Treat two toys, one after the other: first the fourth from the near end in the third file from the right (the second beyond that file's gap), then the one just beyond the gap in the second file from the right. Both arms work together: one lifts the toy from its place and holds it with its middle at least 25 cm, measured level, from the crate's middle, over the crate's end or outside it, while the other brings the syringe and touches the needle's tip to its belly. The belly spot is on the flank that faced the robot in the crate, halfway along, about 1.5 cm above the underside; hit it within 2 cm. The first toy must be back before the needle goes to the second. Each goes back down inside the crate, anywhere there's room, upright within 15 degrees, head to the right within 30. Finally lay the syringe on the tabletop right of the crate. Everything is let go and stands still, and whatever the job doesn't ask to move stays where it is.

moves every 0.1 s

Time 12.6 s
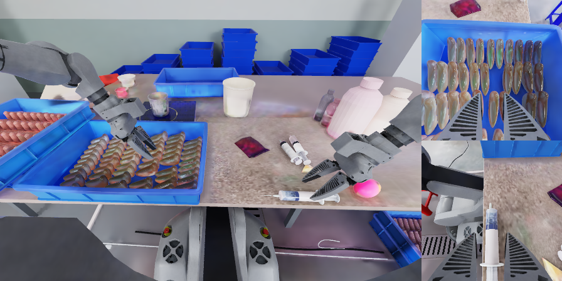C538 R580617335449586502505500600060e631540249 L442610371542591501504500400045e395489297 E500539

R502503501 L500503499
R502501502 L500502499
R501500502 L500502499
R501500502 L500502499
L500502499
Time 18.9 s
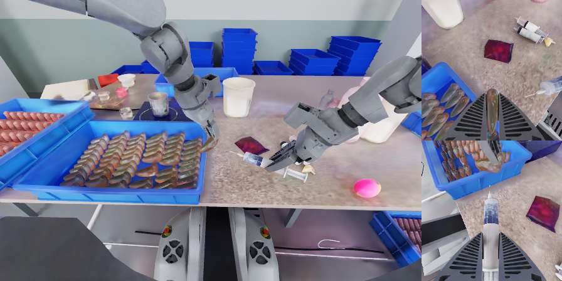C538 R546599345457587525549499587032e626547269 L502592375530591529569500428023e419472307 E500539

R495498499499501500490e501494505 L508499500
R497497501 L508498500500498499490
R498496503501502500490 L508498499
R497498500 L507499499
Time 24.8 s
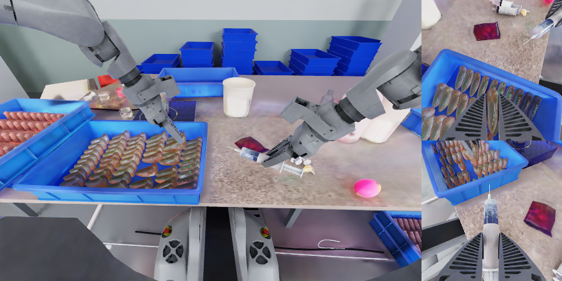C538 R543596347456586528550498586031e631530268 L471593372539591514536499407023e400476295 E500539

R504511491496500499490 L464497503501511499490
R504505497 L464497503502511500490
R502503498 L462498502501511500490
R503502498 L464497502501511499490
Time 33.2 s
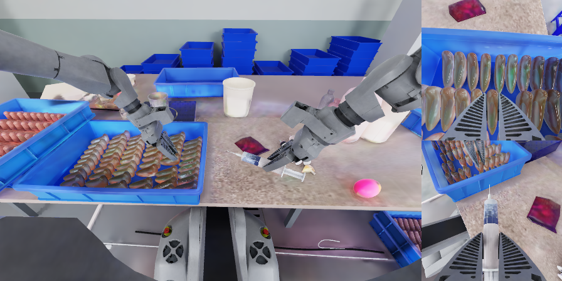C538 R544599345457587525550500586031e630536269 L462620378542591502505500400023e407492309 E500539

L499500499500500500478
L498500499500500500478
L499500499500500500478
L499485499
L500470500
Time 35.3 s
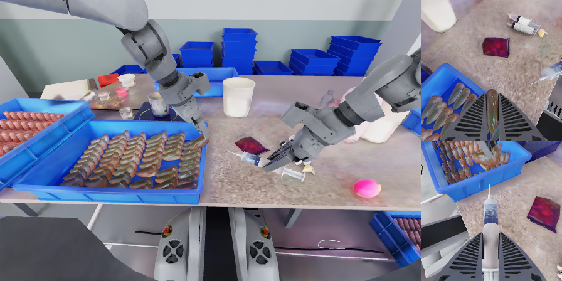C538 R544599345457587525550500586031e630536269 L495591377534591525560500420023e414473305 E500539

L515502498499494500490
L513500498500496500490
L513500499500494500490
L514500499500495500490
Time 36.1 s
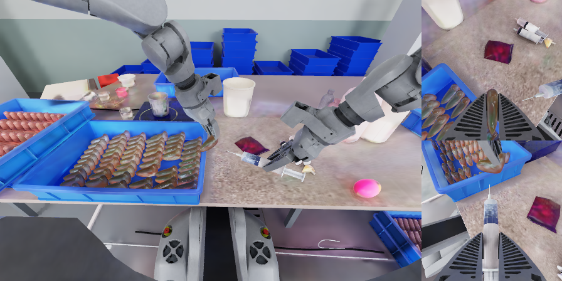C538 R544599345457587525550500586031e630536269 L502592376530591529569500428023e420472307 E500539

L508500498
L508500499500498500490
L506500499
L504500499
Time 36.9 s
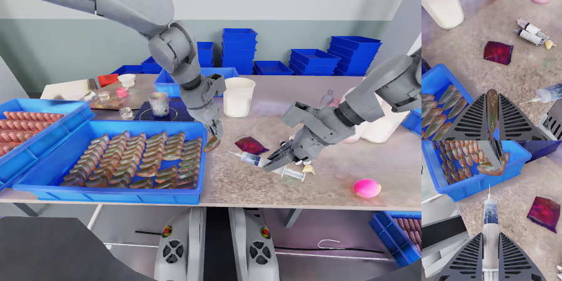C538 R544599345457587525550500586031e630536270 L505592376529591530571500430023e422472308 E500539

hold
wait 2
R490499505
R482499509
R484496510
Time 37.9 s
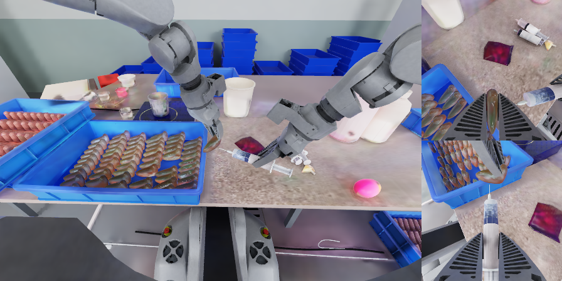C538 R536599350458587525550500586031e624542281 L505592376529591530571500430023e422472308 E500539

R492497504
R494497503
R494498502e502491503
R494498502e502489503
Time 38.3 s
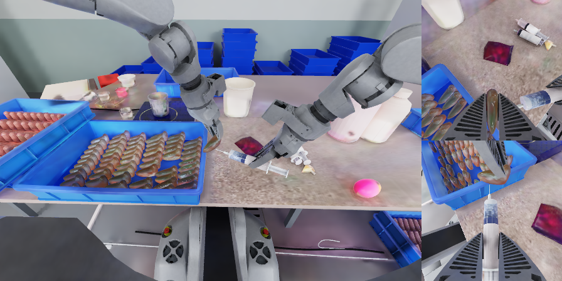C538 R534600350458587524550501587031e623541283 L505592376529591530571500430023e422472308 E500539

R495493508
R495494507
R493498502
R494499501e503491501
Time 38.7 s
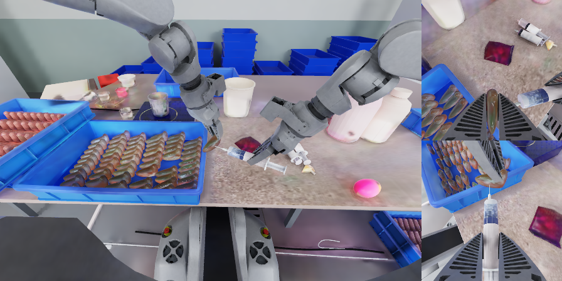C538 R532600352458587524550501586031e623540285 L505592376529591530571501430023e422472308 E500539

R496498500e504490499
R500491506
R499495503
R498496502
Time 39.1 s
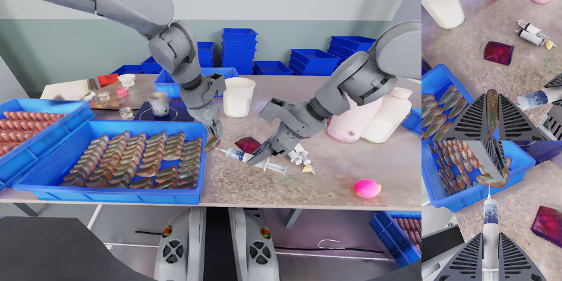C538 R532599352458587524550501586031e623538285 L505591376529591530571500430023e422472308 E500539

R498496502
R498497502
R498498502
R498498502
R498498502
R499498502
R499499502
R498499501
R499499501
R499499502
R499499501
R499499501
R499499501
R498499501
R504499498 L485501500500507499490
R510499495 L471501501500514499490
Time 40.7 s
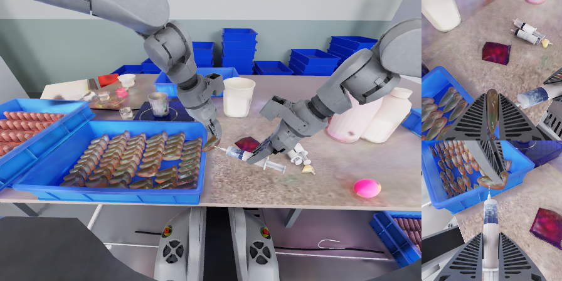C538 R532598352457587525550500587031e624537284 L504591376532590529568500426023e420472308 E500539

R512502495 L471501501499510501490
R515507493 L469501503499510501490
R518509493 L464499506501515500490
R516508494 L469500505500510500490
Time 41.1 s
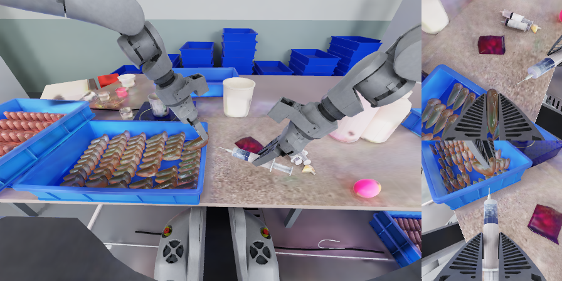C538 R537598350456586525550500587031e628534277 L491592375537591520550499413023e411474304 E500539

R516513498 L471499504500510500490
R518518501 L466498506501514500490
R515517499 L473498506501510500490
R513519500 L474497507501510500490
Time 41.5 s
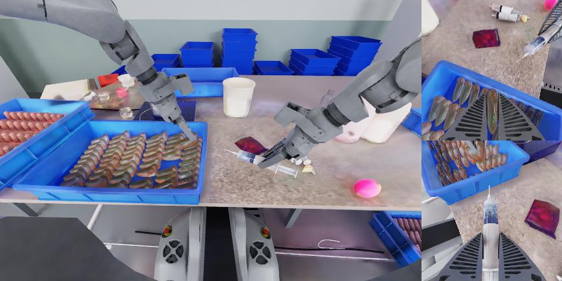C538 R542602351457586526550499587031e630533273 L482592375539591514536498407023e407476301 E500539

R513523501 L466498506502515500490
R510520499 L472498507502511500490
R508520498 L475503507501510499490
R507523499 L469510506501513500490
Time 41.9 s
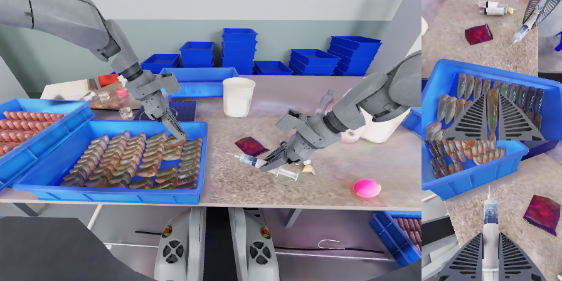C538 R545608353457586526550499587031e630534270 L471592376541591507518499402023e404477300 E500539

R507521498 L472512505501511500490
R505520497 L484521504501506500490
R504522497 L489533503500504500490
R504522496 L489535502500503500490
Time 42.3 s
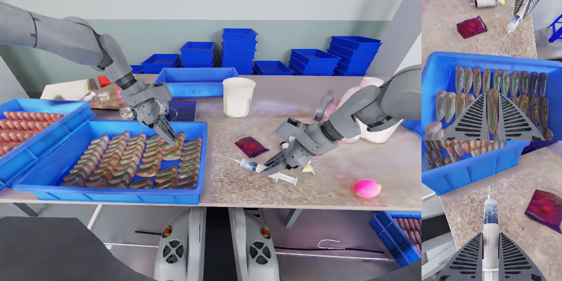C538 R546615353457586526550499587031e630536268 L463601377543590502506499400023e404484303 E500539

R503520496 L493533502
R502519496e498513496 L496530502
R502517496e497514496 L497528502
R502521489 L497523502
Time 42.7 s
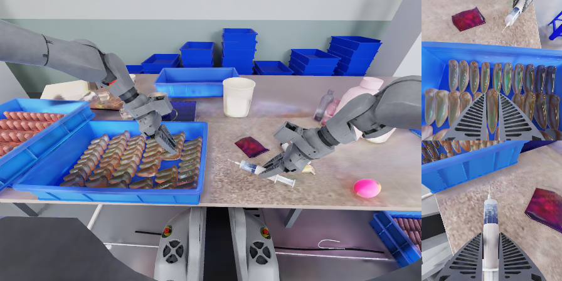C538 R546619354457586526550499586031e630540268 L463611377543590501505499400023e404489306 E500539

R502517490 L497517502
R503513496 L496514503
R502514497 L496512503
R502514496 L497511503
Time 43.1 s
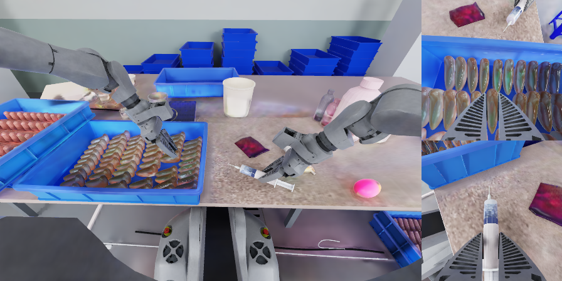C538 R546623353457586526550500586031e629542267 L463616377543590501505499400023e405491307 E500539

R502510496 L497508503
R502509497e498510496 L497507503
R503511497e497512496 L496507504
R502516491 L496508504
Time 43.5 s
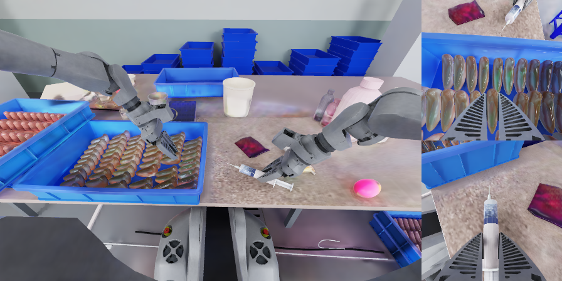C538 R546625354456586526550499587031e628544267 L463618377543590501505499400023e405492308 E500539

R502515491 L497508503
R503511495 L497508503
R503509496 L497505503
R503507496e499506497 L497503503
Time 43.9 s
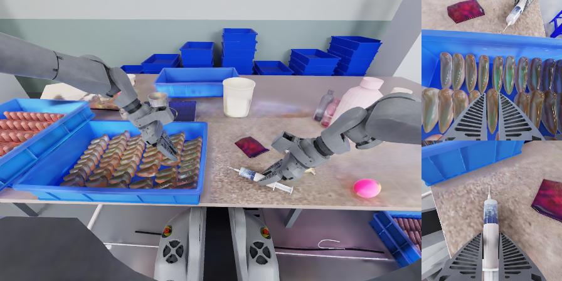C538 R546627353457586526550500586031e628545266 L463620377543590501505499400023e405493308 E500539

R502505496 L497502504
R502507493 L497502504
R503507494 L497502503
R503505495 L497502503
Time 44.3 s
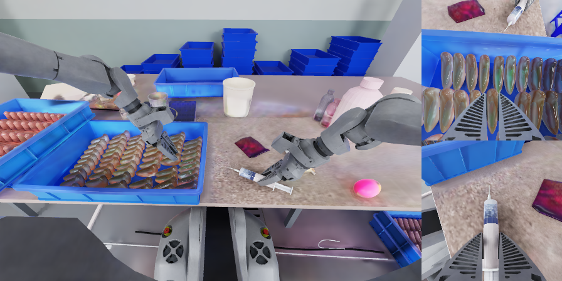C538 R546627353457586525550500587031e628546266 L463620377543590502505499400023e405493309 E500539

R503504497 L497502502
R501503498 L498501501
hold
hold
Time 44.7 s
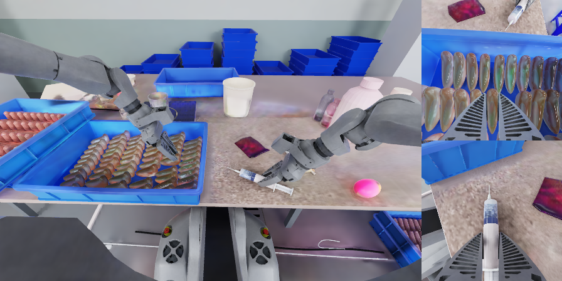C538 R547628353457587525550500587031e628547266 L462620377542591502505500400023e405493309 E500539

hold
R501501499500500500519 L500500501500500500514
R501500500500500500519 L500500500500500500506
R500499501500500500518 L500500500500500500505
R499499501501500500505
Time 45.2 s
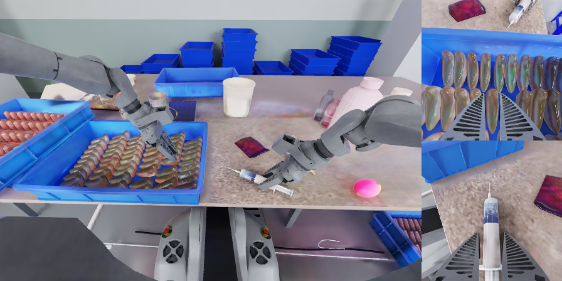C538 R547629352457587525550500586047e628547266 L462620378542591502505500400028e405493309 E500539

R499499501
R499498501
hold
R499486500 L500485500
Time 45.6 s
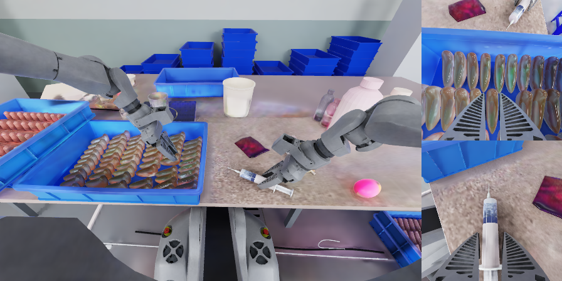C538 R547628352457587525550500586048e628546266 L462620378542591502505500400028e405493308 E500539

R499473500 L500471500
R501462500500500500516 L500459501500500500519
R501457500500500500516 L501455501500500500519
R501454501500500500525e498495511 L501452501500499500534
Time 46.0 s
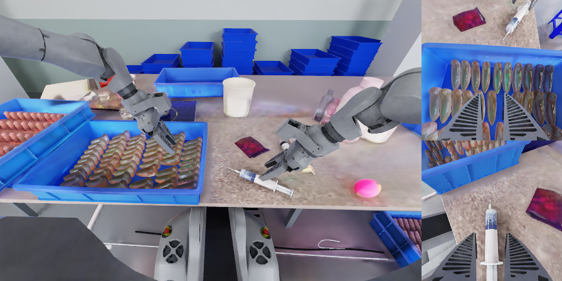C538 R547612353457586526550500586065e629541268 L462606377542591502505500400050e404486305 E500539

R501453501500500499518e496497514 L501451501500499500525
R500478496499500499510 L501469501500500499513
R499492499 L502487501
L501497499
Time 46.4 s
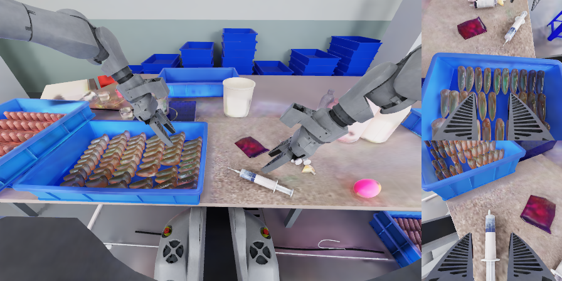C538 R547603353457587525550499586078e628540271 L462596378542591502505500400068e403481302 E500539

L501498499
L501498499
L501498499
hold
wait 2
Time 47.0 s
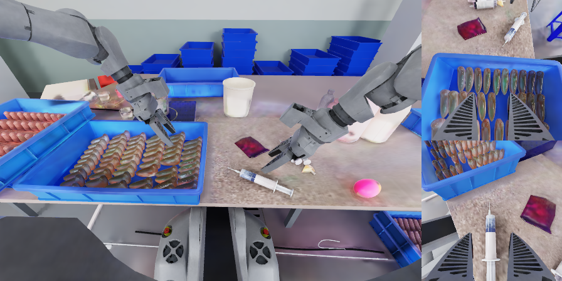C538 R547603353457587525550499586078e628540271 L462596377542591502505500400068e403481302 E500539

hold
hold
hold
hold
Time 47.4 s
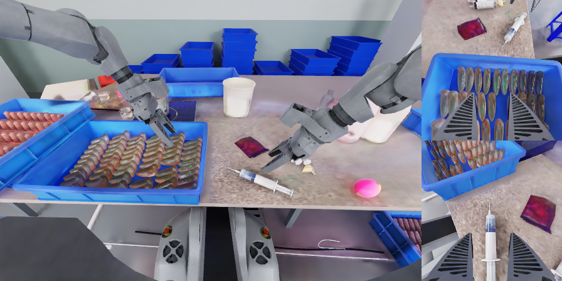C538 R547603353457587525550499586078e628540271 L462596377542591502505499400068e403481302 E500539

hold
hold
hold
hold
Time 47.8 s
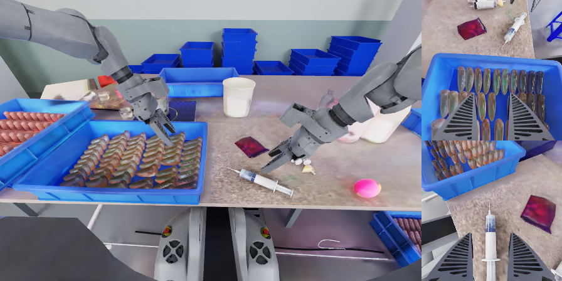C538 R547603353457587525550499586078e628540271 L462596377542591502505499400068e403481302 E500539

hold
hold
hold
hold
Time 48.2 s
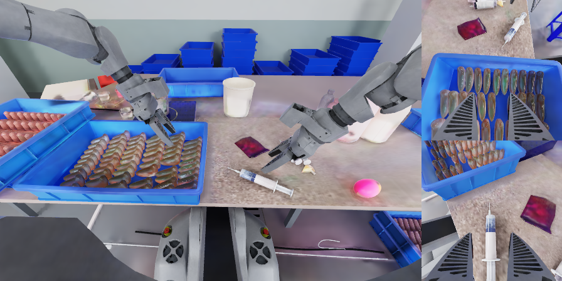C538 R547603353457587525550499586078e628540271 L462596377542591502505499400068e403481302 E500539

done
